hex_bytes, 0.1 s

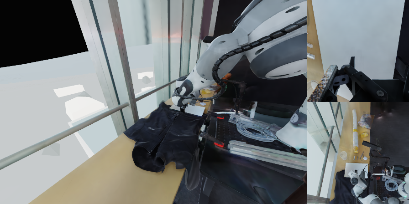R 267 429 720, 24 91 34, -53 41 -74, 75. Camera 467, -3 42 91, 100 8 0

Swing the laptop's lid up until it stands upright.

8037DC7CD800800800259
